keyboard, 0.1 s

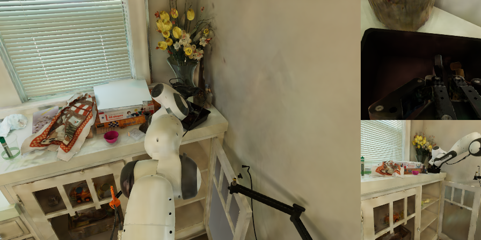R 81 684 1022, 51 69 51, 75 -7 -65, 9. Camera 718, 0 58 82, 100 0 0

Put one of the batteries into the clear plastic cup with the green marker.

> a4 r15 s6 e1 j4 x9
